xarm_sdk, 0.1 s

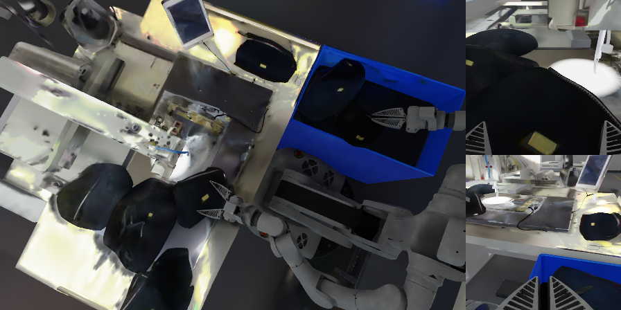R 243 -390 154, 89 25 -39, 27 -96 0, 9. L 735 189 80, 88 3 -47, 4 -100 0, 119. Camera 617 174 1462, 7 -14 -99, -91 -42 0
right.set_servo_cartesian([243.2, -390.2, 153.6, -179.5, -67.0, 15.0])
right.set_gripper_position(61)
left.set_servo_cartesian([735.4, 188.8, 79.9, -179.9, -61.9, 2.0])
left.set_gripper_position(840)

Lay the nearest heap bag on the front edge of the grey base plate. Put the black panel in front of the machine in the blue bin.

right.set_servo_cartesian([231.2, -399.7, 147.8, -179.2, -66.5, 14.5])
right.set_gripper_position(4)
left.set_servo_cartesian([736.4, 189.4, 77.3, -180.2, -61.9, 2.5])
left.set_gripper_position(848)
